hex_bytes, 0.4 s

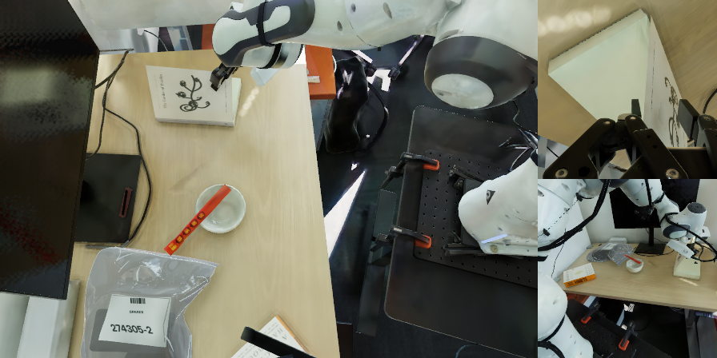R -130 796 608, -45 89 -1, -51 -26 -82, 42. Camera 950, 0 93 38, 100 0 0

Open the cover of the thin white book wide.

8809627B78F19044F799D
